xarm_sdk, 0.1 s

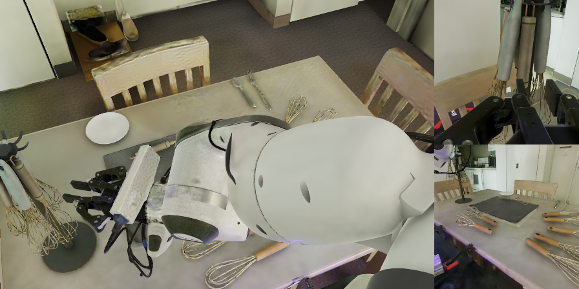R 443 311 329, 58 81 -12, 81 -58 0, 27. Camera -28 204 958, 59 -24 -77, -37 -93 0
arm.set_servo_cartesian([443.4, 310.9, 329.5, 179.7, -82.9, 54.7])
arm.set_gripper_position(263)

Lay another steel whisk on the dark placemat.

arm.set_servo_cartesian([469.3, 327.9, 344.9, 182.0, -86.5, 50.9])
arm.set_gripper_position(268)
